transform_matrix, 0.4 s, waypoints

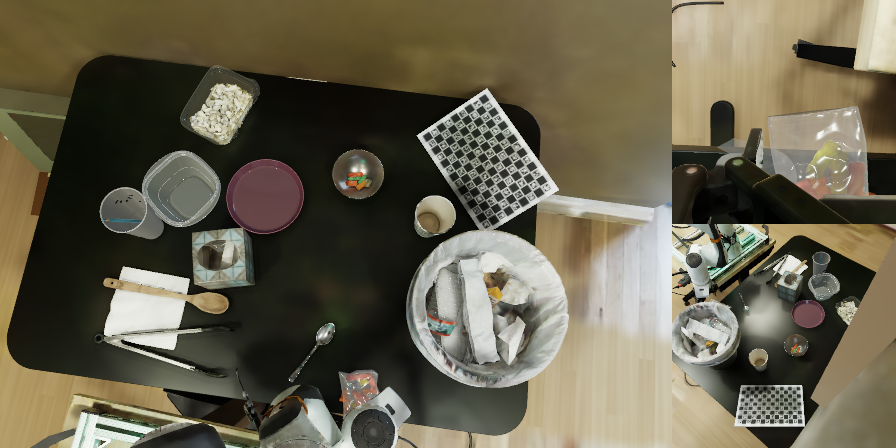R 154 -315 42, -16 -1 -99, -10 99 1, 88. Camera 340 -230 1188, 21 5 -98, 20 -98 0
matrix: -0.981 -0.103 -0.164 0.154 -0.103 0.995 -0.007 -0.315 0.164 0.010 -0.986 0.042; gripper: 0.088

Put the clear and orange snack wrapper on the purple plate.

matrix: -0.980 -0.106 -0.169 0.157 -0.104 0.994 -0.024 -0.321 0.171 -0.006 -0.985 -0.004
